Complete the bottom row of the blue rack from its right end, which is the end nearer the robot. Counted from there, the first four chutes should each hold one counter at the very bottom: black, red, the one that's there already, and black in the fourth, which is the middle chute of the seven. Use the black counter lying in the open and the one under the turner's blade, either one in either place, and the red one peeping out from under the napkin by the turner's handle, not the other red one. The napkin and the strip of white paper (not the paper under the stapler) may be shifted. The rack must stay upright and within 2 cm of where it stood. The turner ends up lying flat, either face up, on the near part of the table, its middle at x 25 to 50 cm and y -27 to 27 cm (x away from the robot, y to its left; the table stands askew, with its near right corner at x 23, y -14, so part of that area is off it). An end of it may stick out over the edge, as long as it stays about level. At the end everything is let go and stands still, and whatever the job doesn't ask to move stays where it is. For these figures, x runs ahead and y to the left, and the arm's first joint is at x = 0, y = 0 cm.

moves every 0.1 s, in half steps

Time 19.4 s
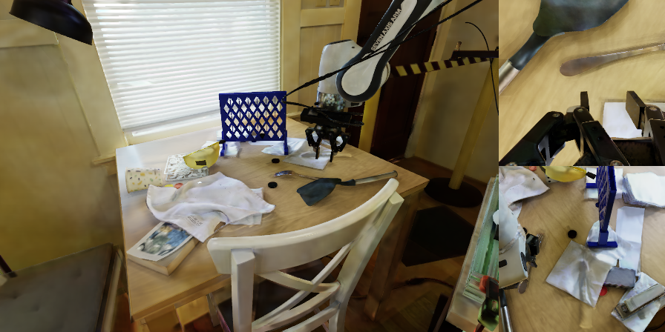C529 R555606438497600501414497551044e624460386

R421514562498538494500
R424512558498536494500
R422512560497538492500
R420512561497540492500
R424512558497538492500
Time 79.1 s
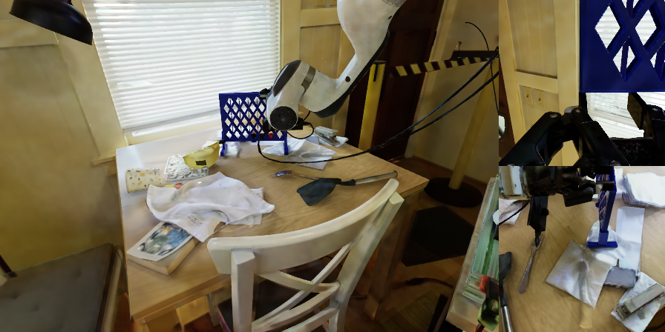C529 R524557493508500600400500508049e589480368

hold
hold
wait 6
R499498491496500501500
R499496481491500501500
R497494459481500501500
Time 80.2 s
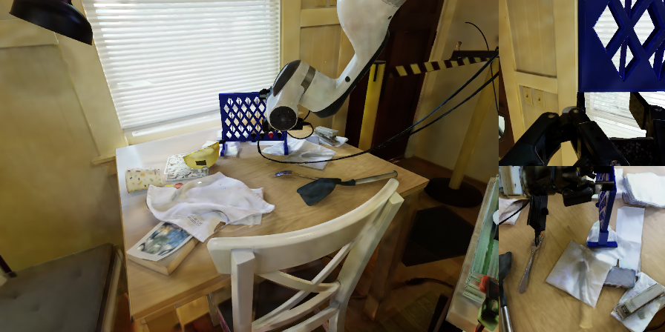C529 R524557492507500600400500507050e590480368

R497490437471502503500
R497494423456502503500
R498496415448502501500
R499502412441500501500
R500508413438498501500
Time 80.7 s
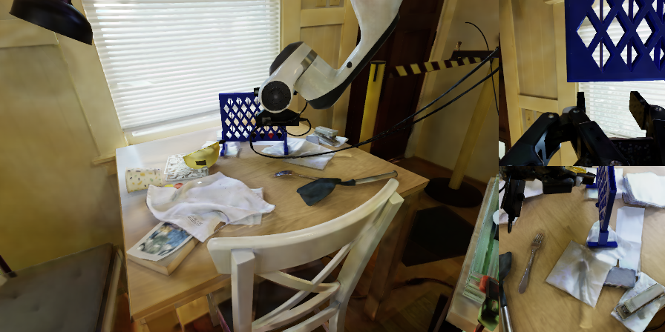C529 R519556482508521597400498509050e596473367

R499514416438498501500
R500514425442498500500
R502512438452498501500
R502512446460496501500
R503514450464496500500
